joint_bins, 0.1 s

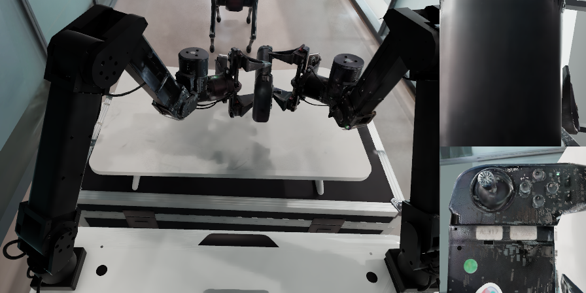R joints 8 122 49 72 -44 93, 452 -94 161, 58 81 -6, -11 0 -99, 86. L joints -31 125 65 56 38 -91, 412 -73 166, 35 -93 -7, 13 -2 99, 79. Camera -198 33 619, 66 -1 -75, 1 -100 1

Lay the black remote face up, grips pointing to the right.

130 129 130 127 129 128 255 128 128 128 128 128 128 111
